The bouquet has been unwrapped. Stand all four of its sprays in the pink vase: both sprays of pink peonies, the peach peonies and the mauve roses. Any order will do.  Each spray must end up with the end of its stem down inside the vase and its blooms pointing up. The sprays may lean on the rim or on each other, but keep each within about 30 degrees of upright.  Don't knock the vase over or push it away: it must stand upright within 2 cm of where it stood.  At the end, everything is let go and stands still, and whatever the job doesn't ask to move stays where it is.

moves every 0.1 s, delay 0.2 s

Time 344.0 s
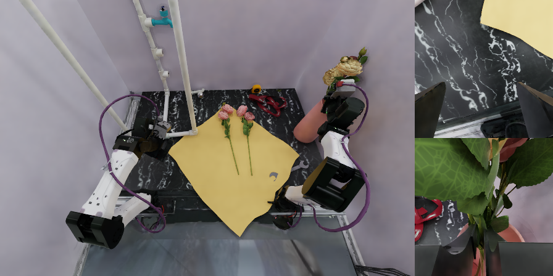C560 R636641386526503596594475475007 L438676336507587548589516458087

hold
R499500500500500501537
R499500500500500501537
R499500500500500501531
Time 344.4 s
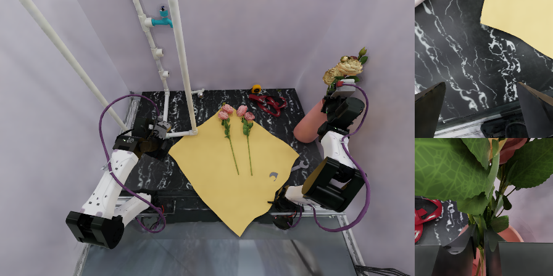C560 R635640386526503596594475475010 L438676336507587548589516458087

hold
hold
hold
hold
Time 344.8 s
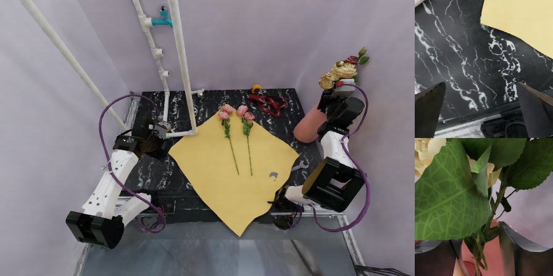C560 R635640387526502597594475475043 L438676336507587548589516458087

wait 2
R497500490498500501500
R494498481
R487498469495500502500
R479496460492500502500
R481497462491500502500
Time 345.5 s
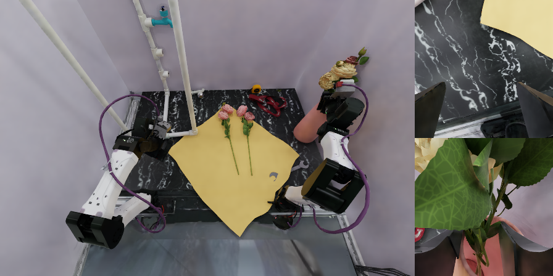C560 R634640385526504597594476476043 L438676336507587548589516458087

R476505466487500504500
R471517470482500505500
R465523471478499507500
R473516478482500504500
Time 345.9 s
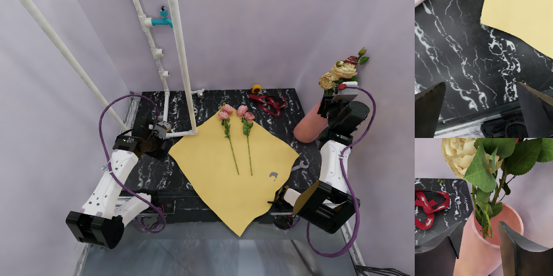C560 R627636374526508596594476476043 L438676336507587548589516458087

R473510482484501503500
R471509485484502502500
R462512486482501503500
R473506487486502502500
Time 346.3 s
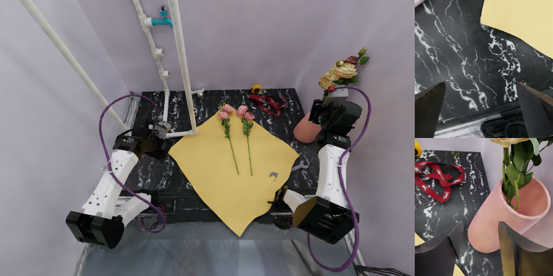C560 R617642369523526594596479482043 L438676336507587548589516458087

R477507489487504503500
R477510492486505503500
R468513495484504504500
R475510497487503503500
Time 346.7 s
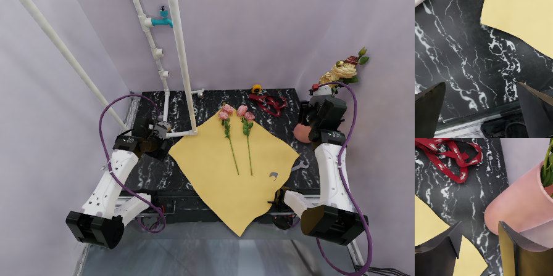C560 R605646367520540590597479488043 L438676336507587548589516458087

R479515498486505503500
R480517499485506503500
R472518504484505504500
R477512503488503503500
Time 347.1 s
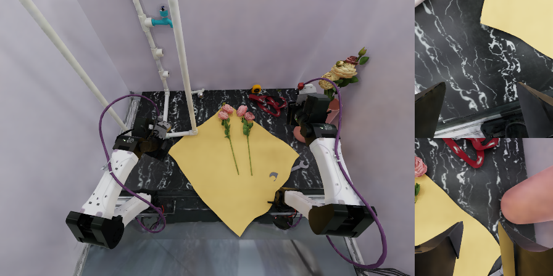C560 R595651367518552583598481491043 L438676336507587548589516458087

R480514502487504503500
R480515503487505503500
R473518508485504504500
R478515505488503503500
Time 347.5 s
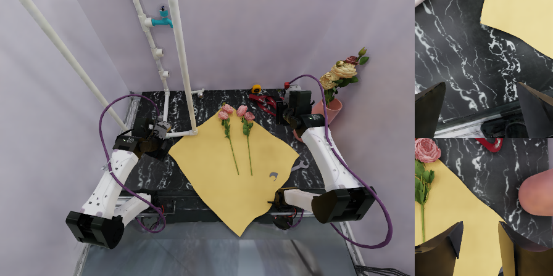C560 R585657369515564575598483494043 L438676336507587548589516458087

R480518504487503503500
R480517504486504503500
R474520510485503504500
R479517507488502503500
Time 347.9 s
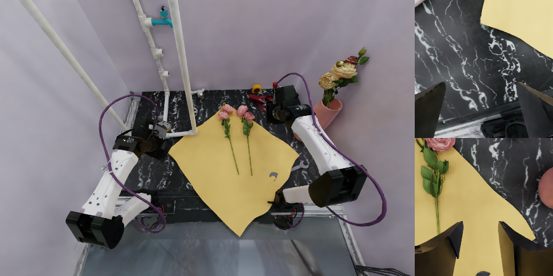C560 R577664372513575565599487495043 L438676336507587548589516458087

R481521505486502503500
R480521505486502504500
R473523511484501505500
R477520506487500505500
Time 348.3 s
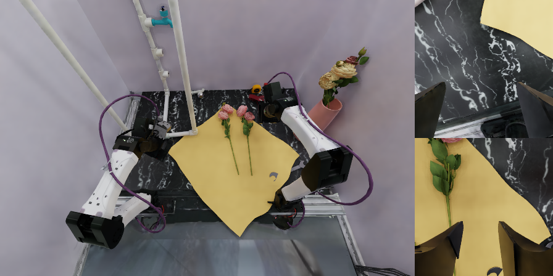C560 R571671375512582556599488495043 L438676336507587548589516458087

R479525503485500505500
R481526502485500505500
R479526507484500506500
R482524505486499505500
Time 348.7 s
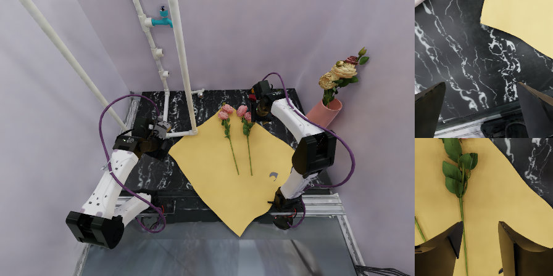C560 R563680379509589544600492496043 L438676336507587548589516458087

R486523500486499505500
R491517498488499504500
R492514499490499504500
R494514499490500503500
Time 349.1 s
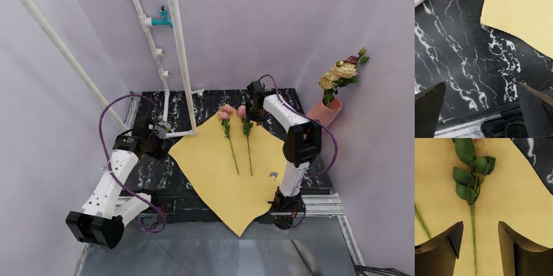C560 R558689383505594533600495497043 L438676336507587548589516458087

R495513497491500503500
R496509497492500503500
R497507497493500502500
R498506498493500502500
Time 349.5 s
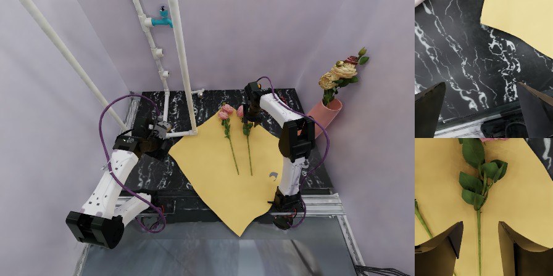C560 R556694384503596526600498497043 L438676336507587548589516458087

R499506498493500502500
R499507498493500502500
R500505496494500501500
R502501496495500501500
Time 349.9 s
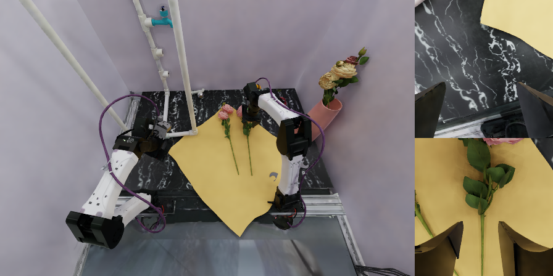C560 R555696385501597523600499498043 L438676336507587548589516458087

R503499495496500501500
R503498496496500501500
R503498496496500501500
R503498496496500500500
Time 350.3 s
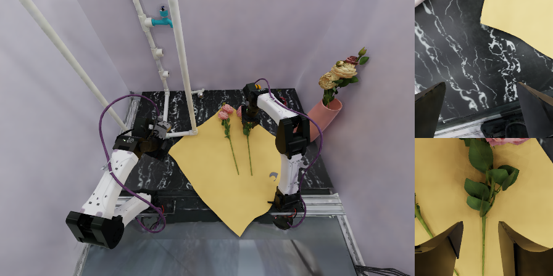C560 R554698384501598522600500498043 L438676336507587548589516458087

R504498496497500500500
R504500497
R503501497
R502501499
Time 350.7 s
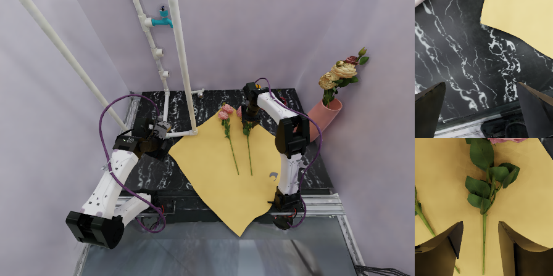C560 R554697384500598520600500498043 L438676336507587548589516458087

hold
hold
hold
R500511504
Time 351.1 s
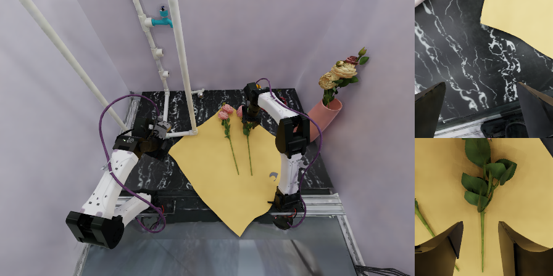C560 R555697383500598518600500497043 L438676336507587548589516458087

R500520506
R500526508
R500523506
R501523504
R501520503
R501520503
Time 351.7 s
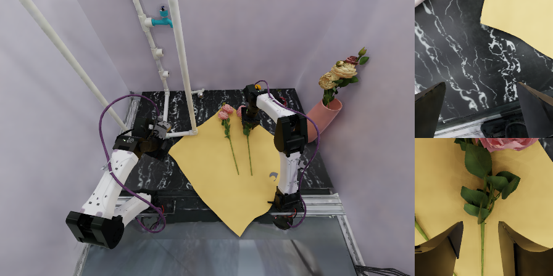C560 R555702385500598518600500498043 L438676336507587548589516458087

R501520502
R501519501
R501518501
R501517501
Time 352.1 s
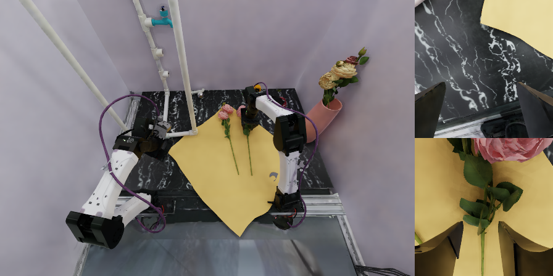C560 R555706386500598519600500498043 L438676336507587548589516458087

R502517500
R502514499
R502512498
R501509498
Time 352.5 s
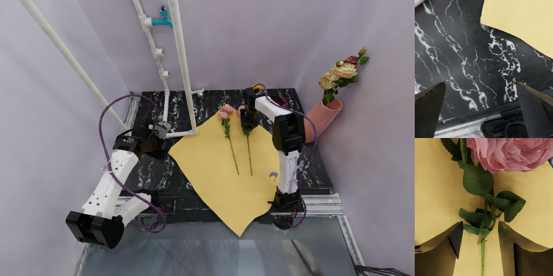C560 R555708387500598519600500498043 L438676336507587548589516458087

R501508498
R501508497
R501508497
R501507497
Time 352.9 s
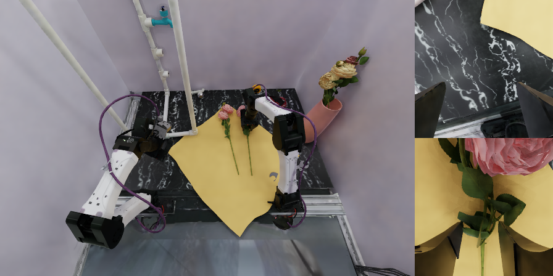C560 R555709387500598519600500498043 L438676336507587548589516458087

R501504499
hold
hold
hold
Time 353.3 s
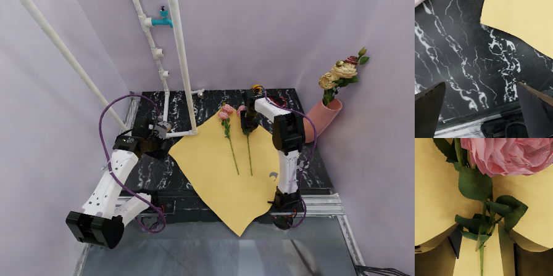C560 R555711387500598518600500498043 L438676336507587548589516458087

hold
hold
R500500499499500500460
R500500499499500500460
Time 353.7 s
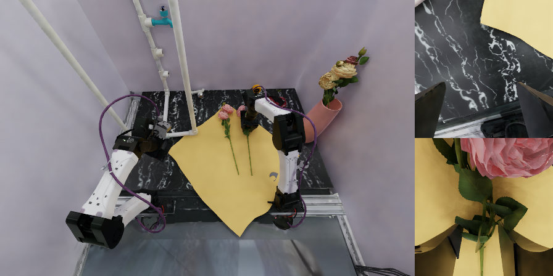C560 R555711387500598519600500498043 L438676336507587548589516458087

R500500499499500500471
R500500499499500500495
hold
hold
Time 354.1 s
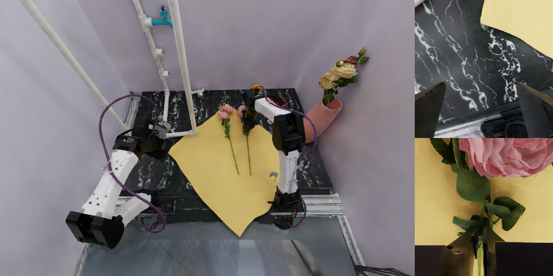C560 R555711387500598519600500498005 L438676336507587548589516458087

hold
hold
R501497499
R501494499
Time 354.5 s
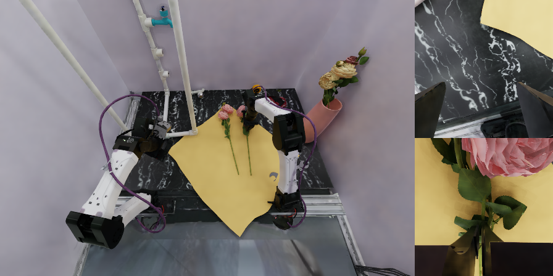C560 R555711387500598519600501498003 L438676336507587548589516458087

R501480499501501499499
R501467498502501499499
R503445497508501499499
R505425498514502498499
R508407497522502497499
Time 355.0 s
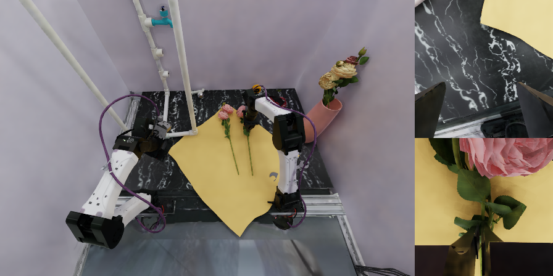C560 R556709385501599516600500498002 L438676336507587548589516458087

R506418501521502498499
R508419498523502497499
R510427493522503496499
R513425488523503495499
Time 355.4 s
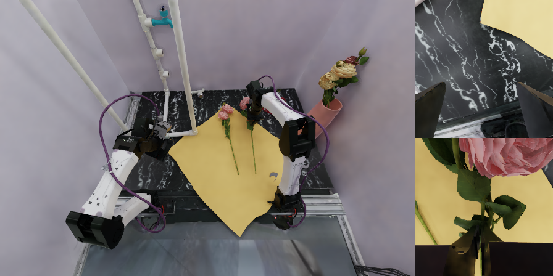C560 R558690385502596529600499497002 L438676336507587548589516458087

R517417485526504495499
R519411485528504495499
R520412484529504495499
R522416483527503494499
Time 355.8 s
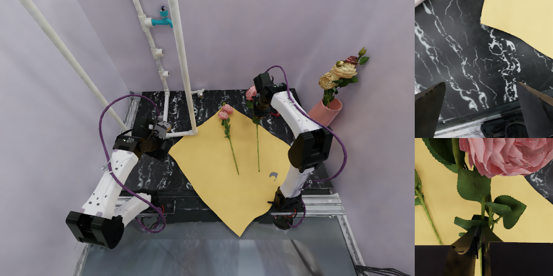C560 R562671382505589546600497494002 L438676336507587548589516458087

R525420482527503494499
R527420482527503494499
R529417482528503494499
R532414483529504494499
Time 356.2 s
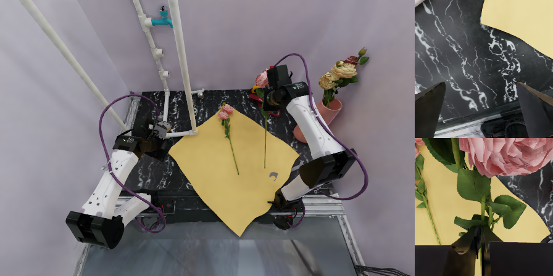C560 R567649377509576564599495491002 L438676336507587548589516458087

R525431490524504496499
R526428490526504496499
R528425489527503496499
R535416487530504496499
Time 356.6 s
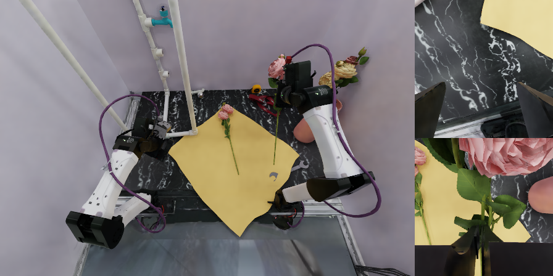C560 R575632372514563576599492488002 L438676336507587548589516458087

R528423490528503498499
R526418488531502498499
R526419488531500497499
R533414488533500497499
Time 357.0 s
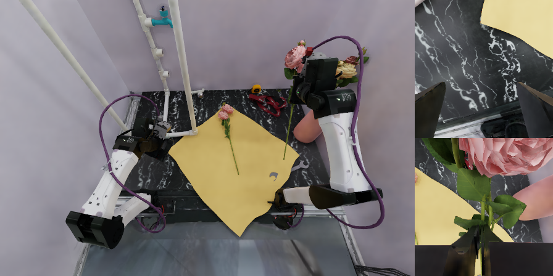C560 R585619369520550584598490483002 L438676336507587548589516458087

R524424490529499497499
R524420489530498497499
R524418489531496495499
R519430491527496496499
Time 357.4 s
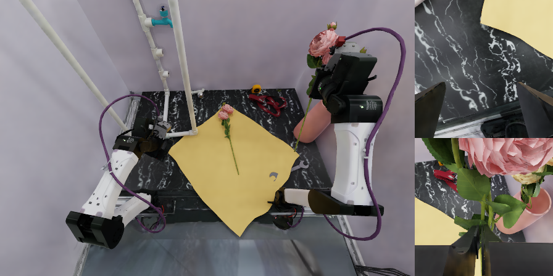C560 R596607366525537589597491476002 L438676336507587548589516458087

R525426491529497495499
R524423492531495493499
R517430493528495493499
R524428497530496492499
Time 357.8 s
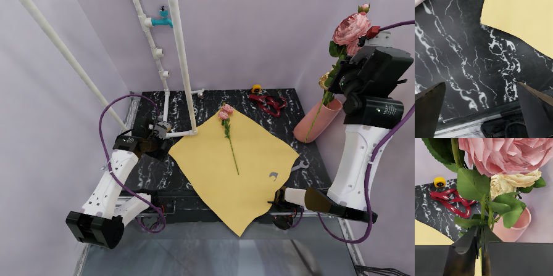C560 R608595365528522594596495473002 L438676336507587548589516458087

R525428504531494491499
R532432510528494492499
R533439515523495493499
R520446519519492493499
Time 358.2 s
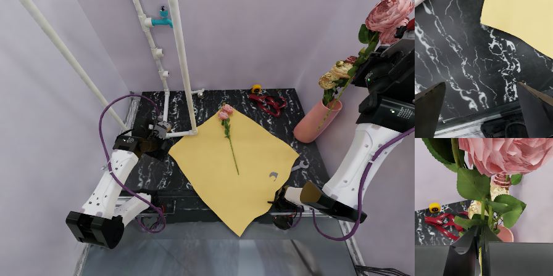C560 R622583364531504595595498469002 L438676336507587548589516458087

R507451513516493493499
R501456509515494493499
R497458507514496492499
R497460507513497492499
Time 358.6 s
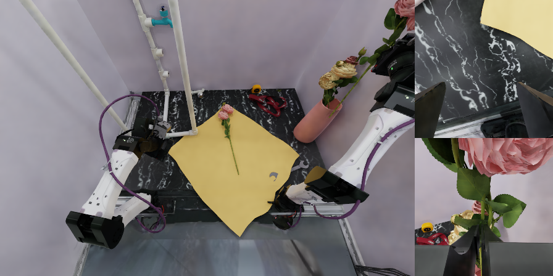C560 R634578372530497595595500470002 L438676336507587548589516458087

R499464507512498493499
R498466506511498494499
R496467503511498494499
R495465502512498493499
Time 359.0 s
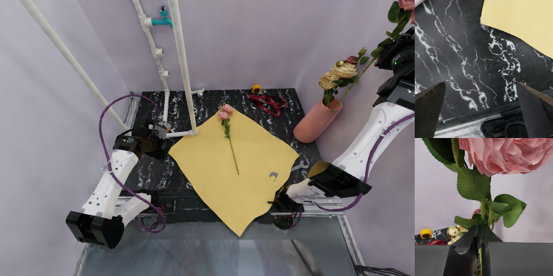C560 R637577377528494596596500472002 L438676336507587548589516458087

R494465501512498493499
R494464501512499493499
R494463501512499493499
R493463499512499492499
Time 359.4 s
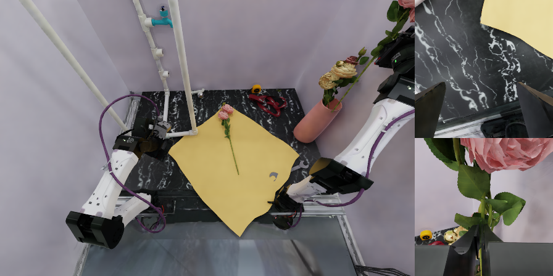C560 R639577379528494596596501472002 L438676336507587548589516458087

R490463497512498492499
R489463495512498492499
R488463494512498492499
R488463494512499492499
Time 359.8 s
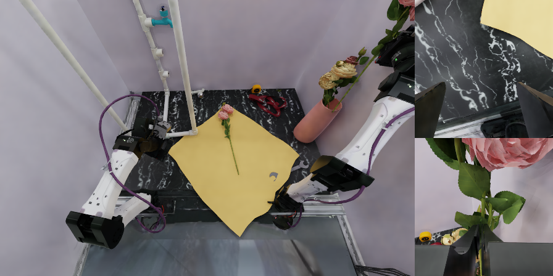C560 R640578381528494596596501472002 L438676336507587548589516458087

R489463494511499492499
R489465494511499493499
R490469493509499494499
R492480496507499496499
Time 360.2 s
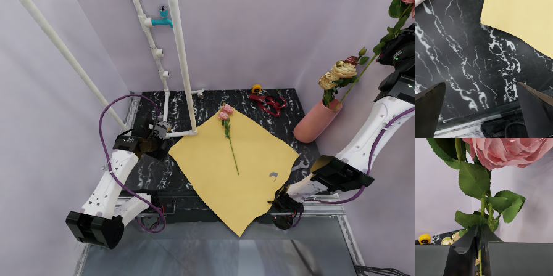C560 R640575381527491596596500472002 L438676336507587548589516458087

R494490497503499498499
R495496497
R497500497
R498501498
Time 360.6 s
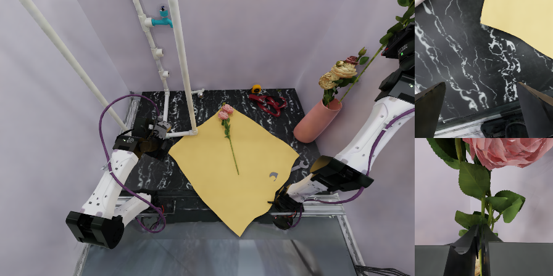C560 R639568380526482595596497473002 L438676336507587548589516458087

R499503499
R500505501
R501505501
R501506502
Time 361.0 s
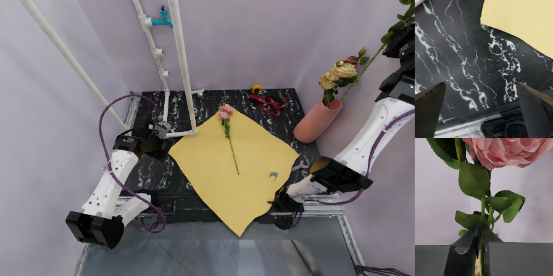C560 R638567379526481595596496473002 L438676336507587548589516458087

R501506502
R501506502
R501505502
R501505501
R501505501
R501503501
R501503501
R501502501
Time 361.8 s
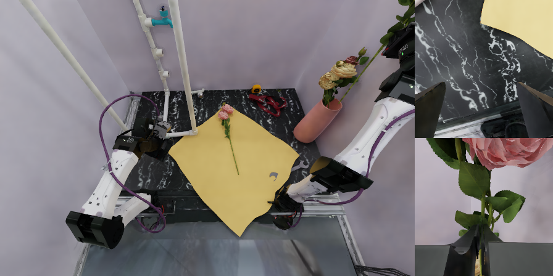C560 R638567379526482595596497473002 L438676336507587548589516458087

R501501501
hold
hold
hold
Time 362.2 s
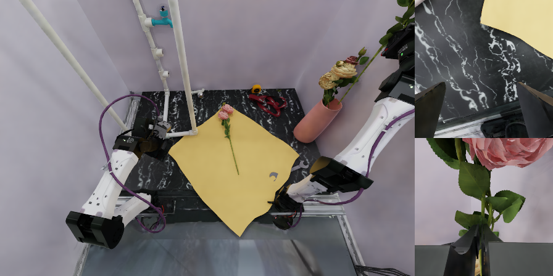C560 R638568379526483595596497473002 L438676336507587548589516458087

R498501500502500499499
R495501500503500499499
R492503498505500498499
R490496495508501496499
R491496491510502495499
R494497489511502494499
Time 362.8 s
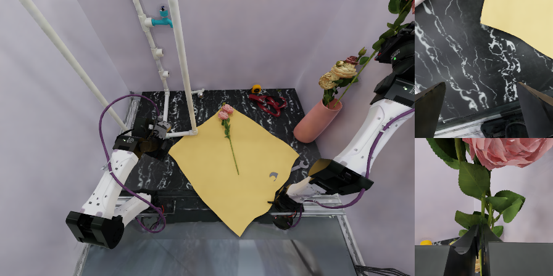C560 R637574381525486596597499475002 L438676336507587548589516458087

R498506491510503494499
R502514494509503495499
R505521497508503495499
R505525498508503494499
